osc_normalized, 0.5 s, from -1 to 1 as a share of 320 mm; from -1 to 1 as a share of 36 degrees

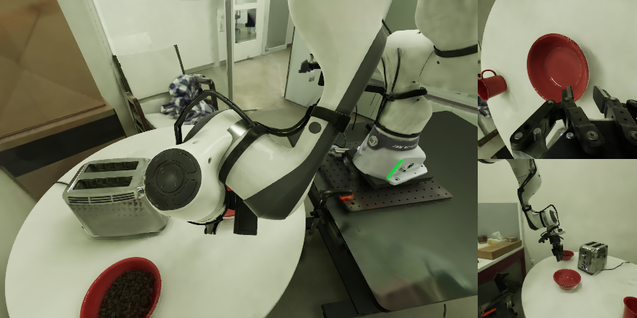R 539 103 121, -15 -48 -86, 21 84 -50, 35. Camera 541 436 584, -12 -74 -66, -99 17 0

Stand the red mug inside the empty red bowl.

[0.074, -0.230, 0.012, 0.183, -0.037, -0.299, 0.20]
